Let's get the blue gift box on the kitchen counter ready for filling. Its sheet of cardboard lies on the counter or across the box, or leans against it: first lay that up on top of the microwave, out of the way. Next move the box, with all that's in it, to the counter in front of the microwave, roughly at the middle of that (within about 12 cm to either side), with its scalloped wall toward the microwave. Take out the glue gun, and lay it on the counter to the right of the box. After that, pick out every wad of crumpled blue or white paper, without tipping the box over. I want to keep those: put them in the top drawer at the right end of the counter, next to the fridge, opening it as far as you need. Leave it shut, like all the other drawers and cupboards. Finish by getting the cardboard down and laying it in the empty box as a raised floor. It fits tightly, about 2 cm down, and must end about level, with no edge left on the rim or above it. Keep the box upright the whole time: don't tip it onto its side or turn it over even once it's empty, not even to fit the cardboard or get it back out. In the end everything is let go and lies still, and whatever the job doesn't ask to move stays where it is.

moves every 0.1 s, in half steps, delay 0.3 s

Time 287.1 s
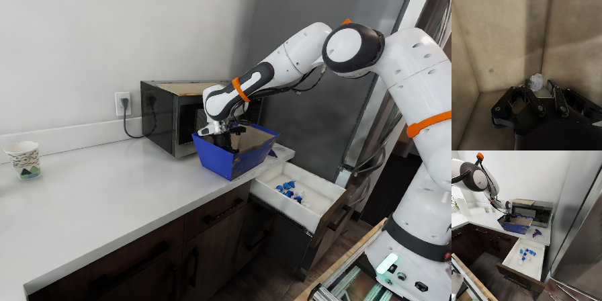C525 R518618446529592475572462442054e579493402

R498512505500500500460
R500510504500500500460
R500508504500500500462
R500508504500500500462
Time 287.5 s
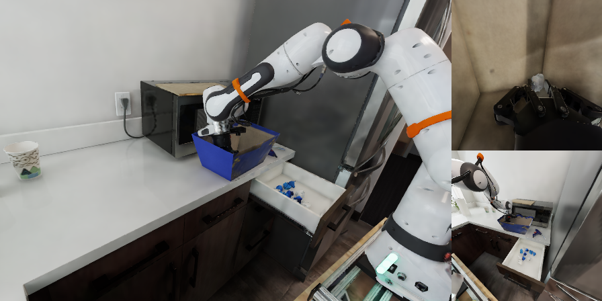C525 R517619447529593476572462441040e579493402

R498508505500500500463
R498508505
R498508505
R498508505
R498508505
R492488511
R485466516
R479440521
R477416522
R480388518502498504490
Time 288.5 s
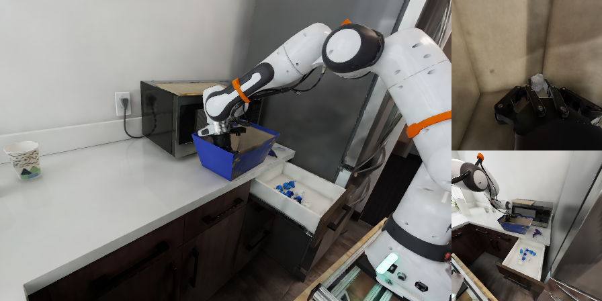C525 R517618448528593476572463441038e579493402

R484368514507498510490
R495346509512498516490
R507330501515496522490
R517328494518496525490
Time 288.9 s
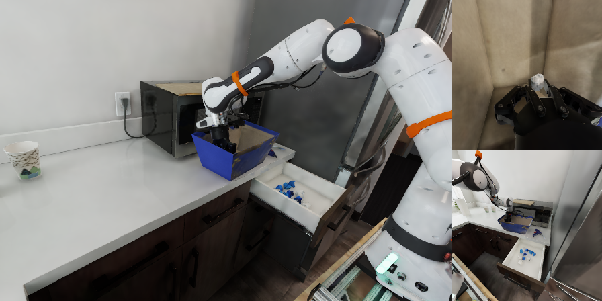C525 R513611452526594478572466440037e580491401

R523332489520496528490
R526360481516496524490
R527388474510496522490
R523432469504496514490
